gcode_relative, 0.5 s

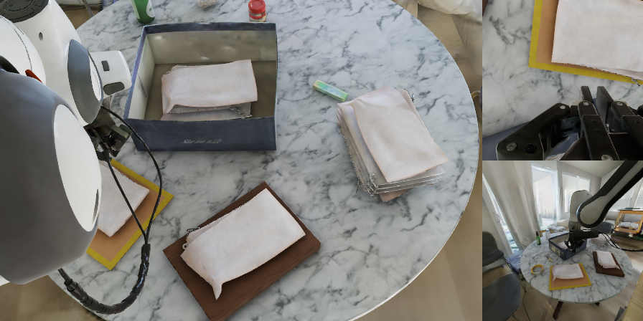R 492 136 152, 7 0 -100, 39 92 2, 14. Camera -10 -192 869, 55 10 -83, 5 -99 -9

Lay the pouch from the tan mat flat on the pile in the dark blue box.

G91 G1 X38.9 Y41.3 Z7.4 A-2.2 B-0.9 C20.4 S14.5
